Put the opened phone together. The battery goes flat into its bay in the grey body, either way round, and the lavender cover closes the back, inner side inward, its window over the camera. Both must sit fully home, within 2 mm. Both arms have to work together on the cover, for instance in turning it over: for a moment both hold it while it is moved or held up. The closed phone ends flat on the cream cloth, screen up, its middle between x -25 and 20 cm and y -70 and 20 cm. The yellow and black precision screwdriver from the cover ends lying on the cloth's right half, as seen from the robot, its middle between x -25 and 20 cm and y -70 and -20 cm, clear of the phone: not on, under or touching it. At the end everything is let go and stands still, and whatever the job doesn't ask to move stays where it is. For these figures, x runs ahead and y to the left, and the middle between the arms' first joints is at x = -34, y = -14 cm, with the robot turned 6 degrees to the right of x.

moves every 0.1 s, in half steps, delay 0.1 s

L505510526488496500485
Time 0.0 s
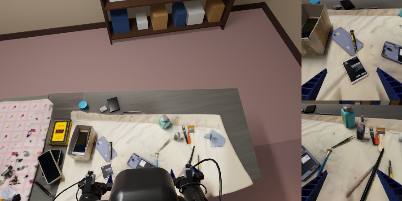C562 R542781303480556581598504521104e569720185 L438784295508557582600497493104e431724178

L510520553478494502486
L516514585474492503472
L517522594468490502478e497610659
L521522602467490500468e479592687
L521526602464492505477
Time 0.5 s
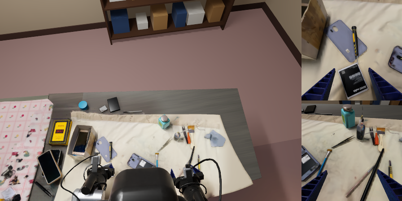C562 R542781303480556581598504521104e569720185 L441792310501577564600497502064e435743202

L518520586470492503476
L515516568478494502486e481506632
L504510534488496500493e472498570
L500502512
hold
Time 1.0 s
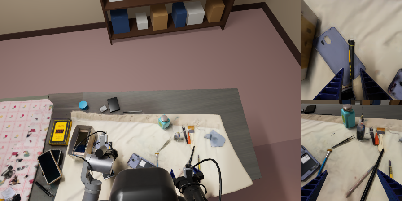C562 R542781303480556581598504521104e569720185 L444796326497588547600500507035e434750235

hold
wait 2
L500524500500500500495
L498548500500500500495
L499552494498500500495e468496494
L499542496e458494502
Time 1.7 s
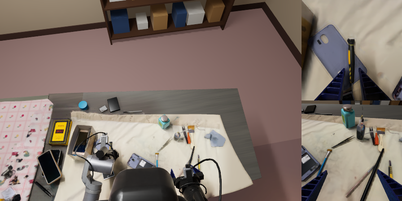C562 R542781303480556581598504521104e569720185 L444802327497588547600499508029e433750234

L500522498498500502472
L502508498500500502473
L502500500500500500488e475496507
L502500498500500500489e475496507
L500500500500502502489
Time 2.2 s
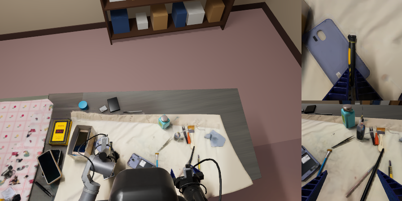C562 R542781303480556581598504521104e569720185 L444806326496588547600500508012e427749235

L502500500500502500489
L500500500
L509468504
L522434508500504500490
L575442531502514500490e497492562
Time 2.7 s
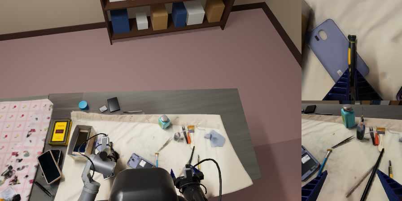C562 R542781303480556581598504521104e569720185 L446800327497589546600500507012e427749239

L618470543502522500490e511488581
L635490546500528502490
L632498545500526500490
L632502545500526500490e544474583
L630502545500526502490e545464587
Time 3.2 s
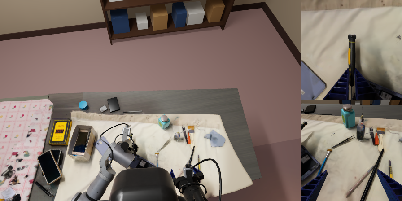C562 R542781303480556581598504521104e569720185 L476796337507588546599499488012e435746254

L601526538501522504490
L574554527500514502490
L528558509498506502490
L504540501e484486523
L496520501498500502517e473484527
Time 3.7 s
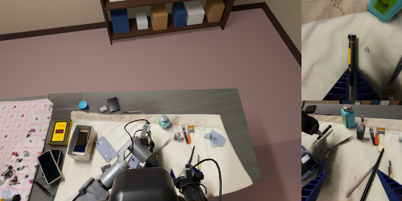C562 R542781303480556581598504521104e569720185 L496805344513588545597499475012e444741266

L494504503501502504517
L496500501500500500512
L494502501e489496506
hold
hold
